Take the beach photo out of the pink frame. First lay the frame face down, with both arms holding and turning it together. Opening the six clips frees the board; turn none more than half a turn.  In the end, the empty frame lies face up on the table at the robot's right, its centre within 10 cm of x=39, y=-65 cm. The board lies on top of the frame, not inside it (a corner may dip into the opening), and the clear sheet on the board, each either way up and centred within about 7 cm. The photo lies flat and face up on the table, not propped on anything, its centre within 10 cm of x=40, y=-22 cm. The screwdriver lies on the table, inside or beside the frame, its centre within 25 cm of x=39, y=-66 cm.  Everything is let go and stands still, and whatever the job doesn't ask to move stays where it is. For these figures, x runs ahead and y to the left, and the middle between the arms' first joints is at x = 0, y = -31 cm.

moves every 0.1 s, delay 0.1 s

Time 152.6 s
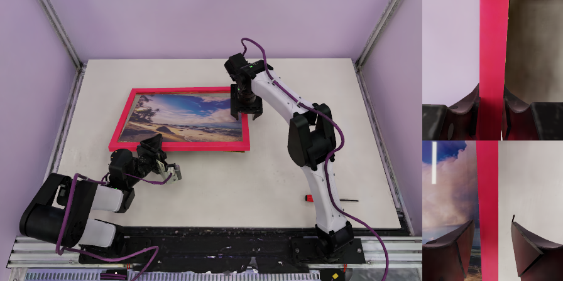C560 R527723403505595530600495498047 L460714378561523576506594466020

R496469504505500504500 L501505498500501503490
R496468504506500504500 L501505499500501503490
R495468505506499504500 L501504499500501503490
R495468506507499504500 L501504499
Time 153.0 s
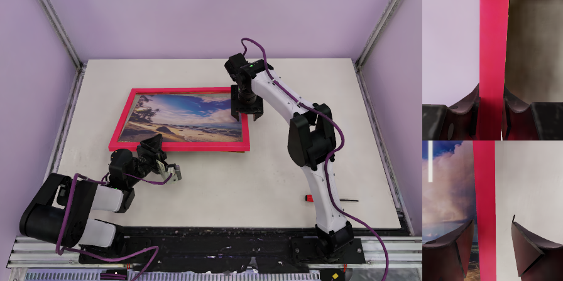C560 R527722403506596528600494498048 L460714377561524576505594466019

R495468506507500504500 L501504499
R495468507507500505500 L500504499
R495468507507500505500 L500504499
R494468507507500505500 L500504499
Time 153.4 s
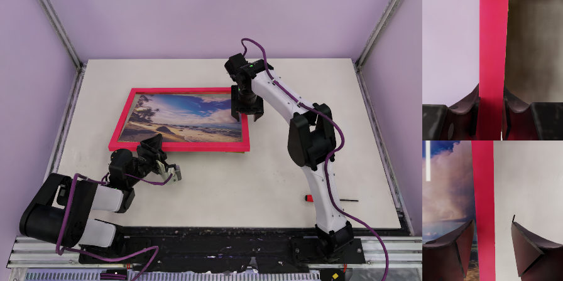C560 R528722402506596528600494499048 L460714378561524576504594467019

R494468507507500505500 L500504499
R495470507507500504500 L499504499
R496475504506500504500 L499504499
R497481502504499503500 L500503499
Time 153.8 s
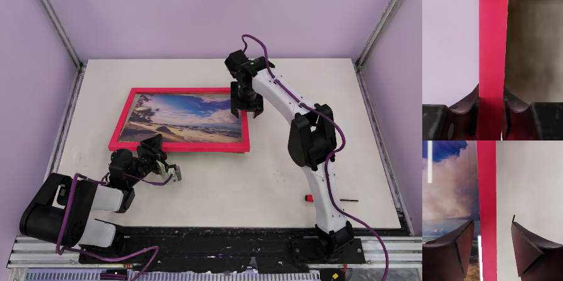C560 R527717404504595532600496498048 L460715378561524576503594467019

R498489501 L500503499
R498498500 L500503499
R499505499 L500503499
R499506498 L500502499
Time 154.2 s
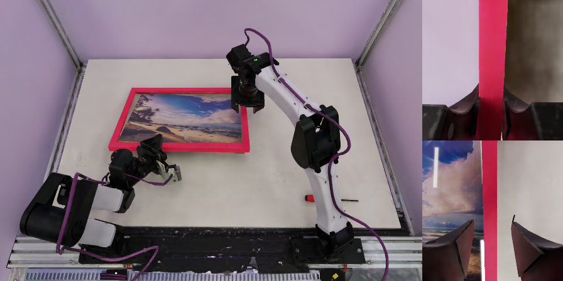C560 R526713404502594535600498498048 L459715378561524576503594467019

R499506499 L500502499
R500506499 L500502499
R500506499 L500502499
R500506499 L500502499
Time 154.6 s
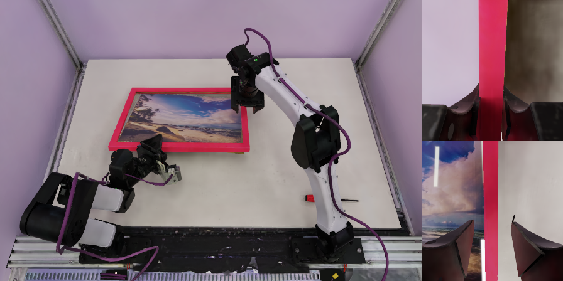C560 R526713404501594535600499498048 L459715378561524576503594467019

R501506499 L500502499
R501506499 L500502499
R501506499 L500502499
R501506499 L500502499
R500504500 L500502499
R500503501 L500502499
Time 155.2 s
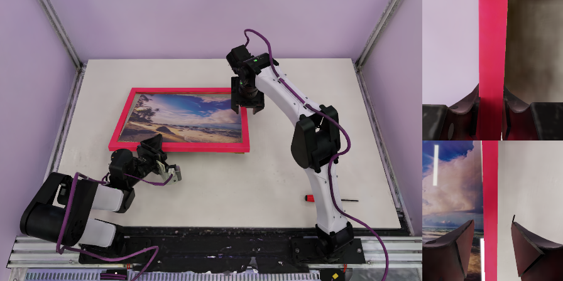C560 R526714404502594534600499499048 L459715378561524576503594467019

R499502501 L500502499
R499502501 L500502499
R499502501 L500502499
R499504501 L500502499
R499505501 L500502499
R498509499 L500502499
R498512498 L500502499
R498515498
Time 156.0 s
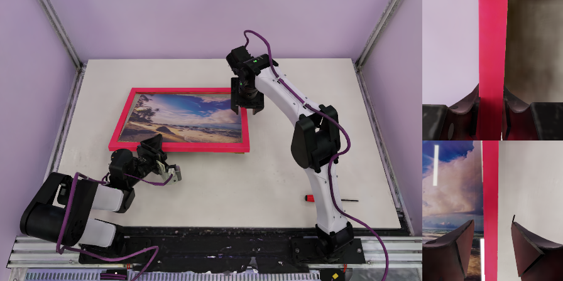C560 R526715404502594534600498499048 L459715378561524576503594467019

R496513500
R495508501
R495506503
R496506503
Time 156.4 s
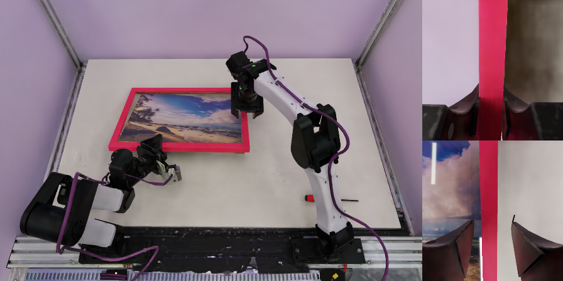C560 R526720404502594533600498499048 L459715378561524576503594467019

R497507502
R497508502
R498510502
R498509502
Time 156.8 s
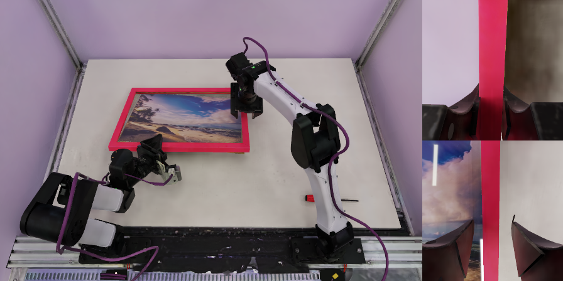C560 R526721404502594534600499499048 L459715378561524576503594467019

R498509501
R498508500
R499507500
R499506499
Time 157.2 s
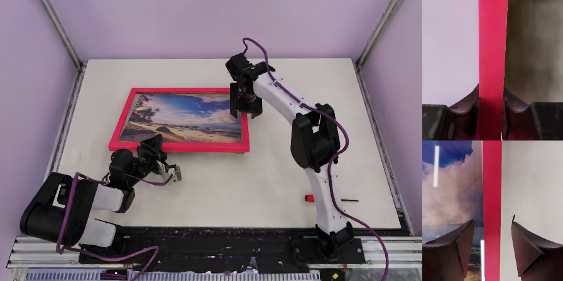C560 R526722405501594534600499499048 L459715378561524576503594467019

R499506499
R499505499
R499504499
hold
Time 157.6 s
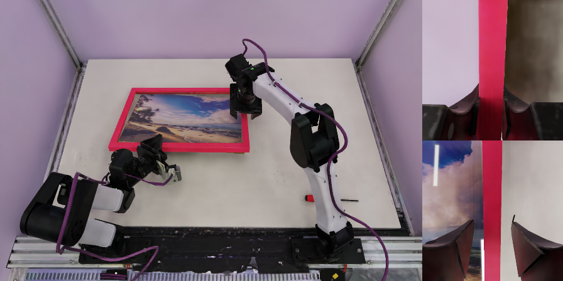C560 R526723405502594534600499499048 L459715378561525576503594467019

hold
hold
hold
R500499500500500500460
R500499500500500500460
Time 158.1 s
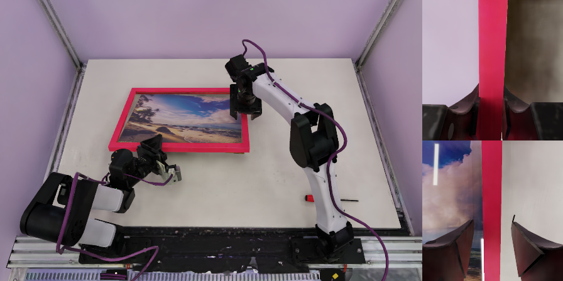C560 R526723405502594533600498499042 L459715377561525576503594467019

R500499500500500500464
R501499500500500499481
R501499500500500499481
R501499500500500499481
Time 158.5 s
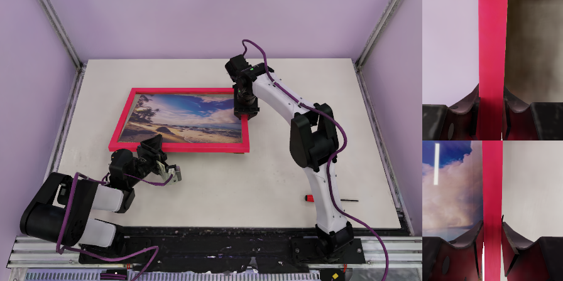C560 R526723405502594533600499499020 L459715377561525576503594467019

hold
hold
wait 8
L500500500500500500540
L500500500500500500540
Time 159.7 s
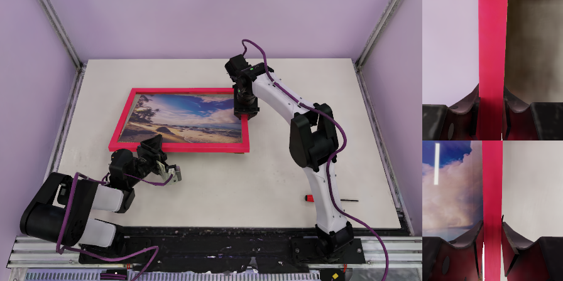C560 R526723405502594533600498499020 L459715377561525576503594466022

L500499500500500500540
L500497501501500500531
L500495502502500500527
R498499499 L500495502502500500517
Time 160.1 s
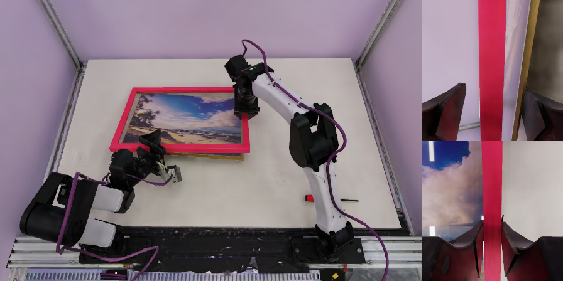C560 R526723405503594534600497498020 L459717377560527575503593465085

R498499499 L501495502
L501494502
L501495502
L500495502
L500496502
L500496502
L501496501
L501496501
R499498502501500502490 L500497501
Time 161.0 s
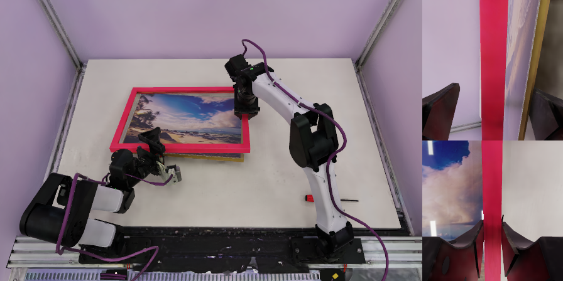C560 R526723405503594534600497498020 L459716377560526575503594465086

R499496504502500502490 L500498501
R499491509505500501490
R498486514508499501490
R501479521511499502490
R503472527514499502490
R509465532516500503490
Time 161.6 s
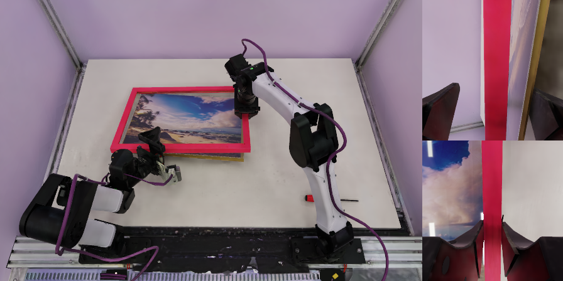C560 R527723406504594535600496500020 L459716377560526576503594466086

R515459535518500504490
R523454537519501504490
R528448537521501505490
R534446532521501506490
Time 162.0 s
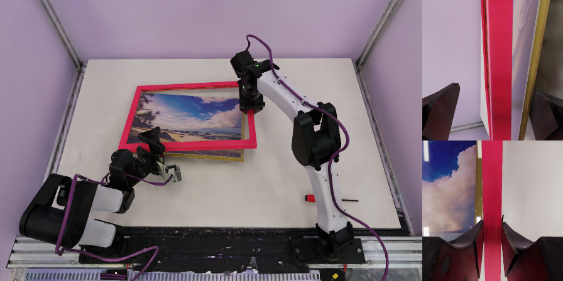C560 R534720411506592539600493500020 L459716377560526576503594466086

R537447527521500506490
R529455521518500506490
R529464517516499506490
R529472514514499506490
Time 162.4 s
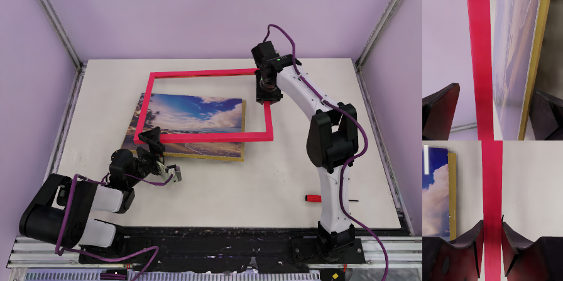C560 R545713414507588546600493498020 L459716377560526576503594466086

R532476510512498506490
R537474510513498507490
R539471512514499507490
R538470512515498507490
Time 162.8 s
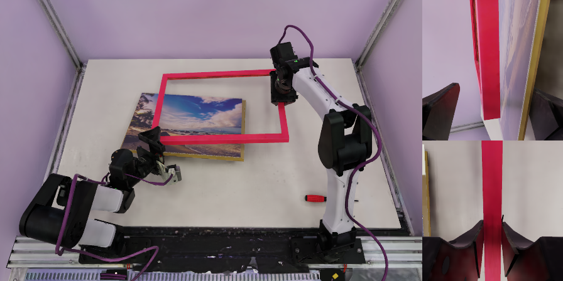C560 R558714413507589545600493498020 L459715377560526576503594466086

R537470512515498507490
R536473511515497506490
R536475509514496506490
R537476509514496505490
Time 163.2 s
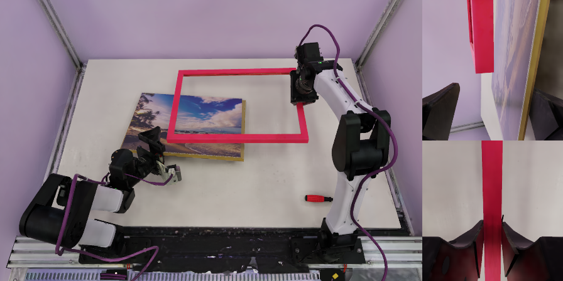C560 R573713412507588547600494497020 L459715377560526576503594466086

R538476509514496505490
R538476509514496505490
R538476509514496505490
R538476509514496505490
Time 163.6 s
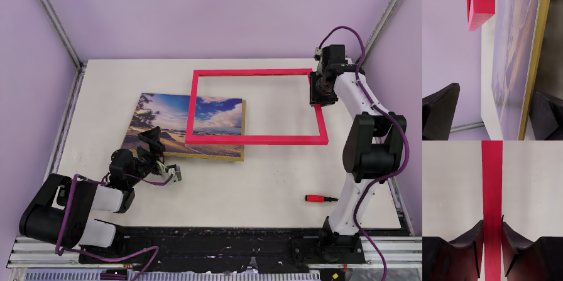C560 R589712410505587548600496497020 L459715377560526576503594466086

R537477508513496504490
R537477507513496504490
R537477506513495503490
R537478507513495503490
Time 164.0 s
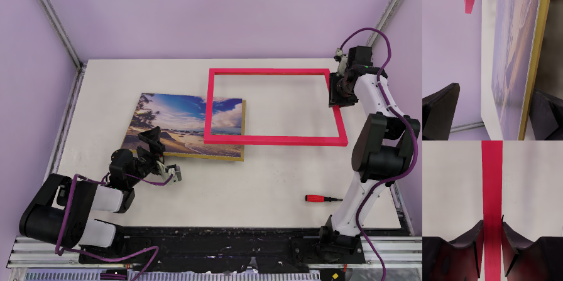C560 R602712409505587550600497496020 L459715377560526576503594466086

R538478508513495503490
R539478509513495503490
R539478510513495503490
R540480512512495502490
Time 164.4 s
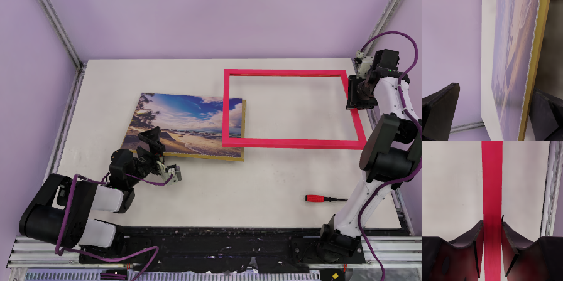C560 R618710407504585552600497497020 L459715377560526576503594466086

R540487510511495503490
R535494508508495503490
R531503505507495504490
R529508505507496504490
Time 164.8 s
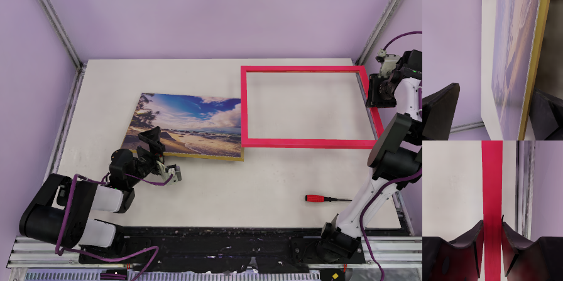C560 R632710406504583555600497497020 L459715377560526576503594466086

R519515506508496504490
R511517508508496503490
R505517510509496502490
R499518509508496503490
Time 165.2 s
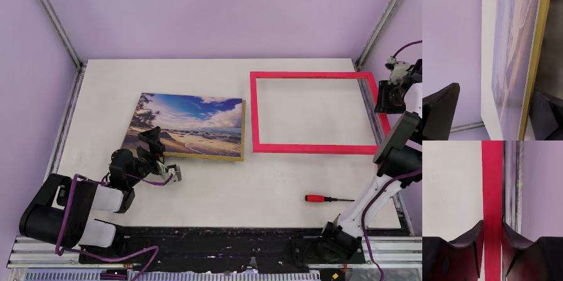C560 R638716405503583555600497498020 L459715377560526576503594466086

R497517508508497503490
R498514508507498503490
R499511508508498503490
R500508509508498503490
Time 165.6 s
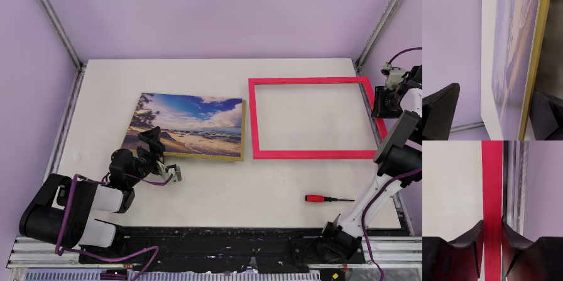C560 R638721404502583555600497500020 L459715377560526576503594466086

R499506508507499504490
R499507507507499504490
R498508506506499504490
R498508505506499504490
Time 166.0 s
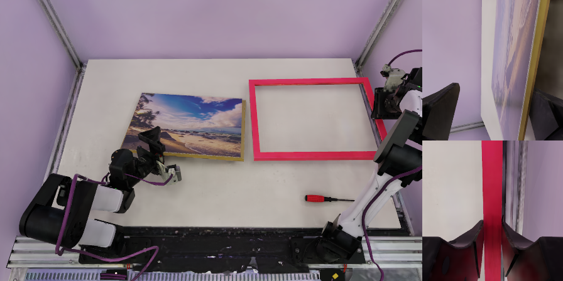C560 R638723405503583556600497500020 L459715377560526576503594466086

R497506505506499504490
R497504505506499504490
R497502506506499504490
R497501506506499504490
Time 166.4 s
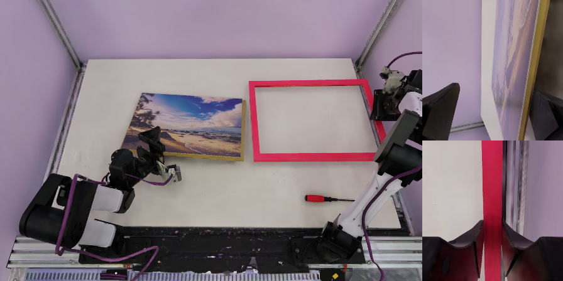C560 R639724405503583556600497500020 L459715377560526576503594466086

R497501506506499504490
R497501506506499504490
R497500505505499504490
R497499505504499503490
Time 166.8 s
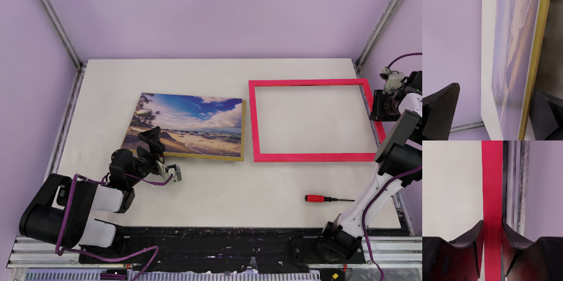C560 R638725405501581558600499501020 L459715377560526576503594466086

R497498504503500502490
R498499502
hold
hold
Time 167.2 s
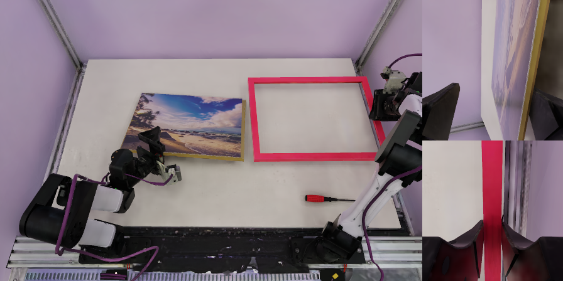C560 R638725406499579561600500501020 L459715377560526576503594466086

hold
hold
hold
hold
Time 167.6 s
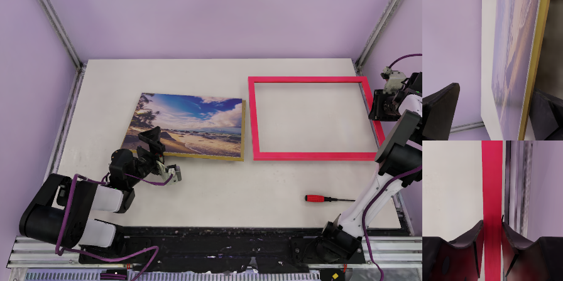C560 R638725406499579561600501501020 L459715377560526576503594466086

L500500500500500500460
L500501500500500500460
L500502500500500500460
L500503500500500500460
